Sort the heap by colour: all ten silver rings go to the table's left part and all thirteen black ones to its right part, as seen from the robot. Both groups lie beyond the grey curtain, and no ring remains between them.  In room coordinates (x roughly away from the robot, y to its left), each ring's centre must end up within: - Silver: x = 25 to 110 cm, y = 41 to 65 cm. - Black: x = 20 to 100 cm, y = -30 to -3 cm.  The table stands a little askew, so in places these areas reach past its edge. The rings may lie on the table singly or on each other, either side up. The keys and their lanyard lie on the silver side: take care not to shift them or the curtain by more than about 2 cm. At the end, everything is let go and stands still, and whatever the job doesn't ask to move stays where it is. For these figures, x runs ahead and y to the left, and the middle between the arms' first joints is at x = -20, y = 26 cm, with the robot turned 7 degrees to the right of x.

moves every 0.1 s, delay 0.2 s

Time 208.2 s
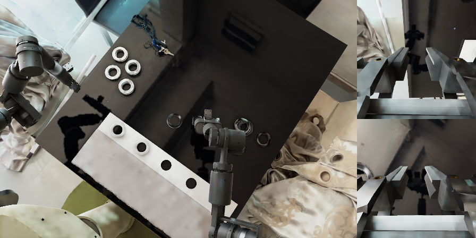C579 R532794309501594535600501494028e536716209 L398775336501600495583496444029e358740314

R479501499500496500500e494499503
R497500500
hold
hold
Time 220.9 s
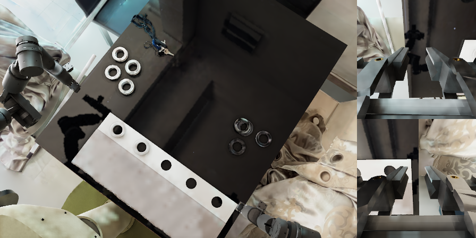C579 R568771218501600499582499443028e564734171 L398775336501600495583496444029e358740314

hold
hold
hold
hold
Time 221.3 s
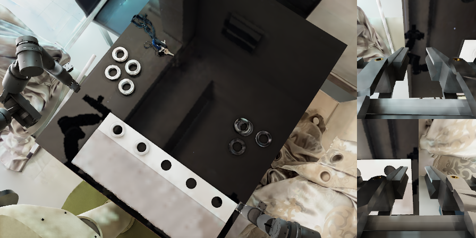C579 R568771218501600499582499443028e564734171 L398775336501600495583496444029e358740314

hold
hold
hold
hold
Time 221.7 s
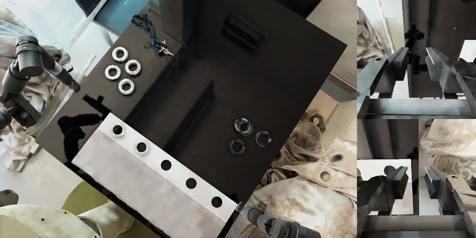C579 R568771218501600499582499443028e564734171 L398775336501600495583496444029e358740314

hold
hold
hold
hold
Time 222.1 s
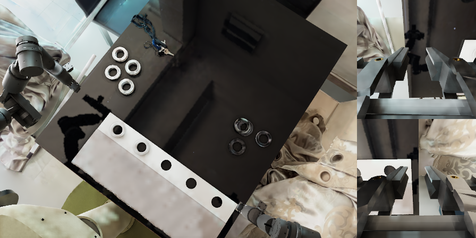C579 R568771218501600499582499443028e564734171 L398775336501600495583496444029e358740314

done
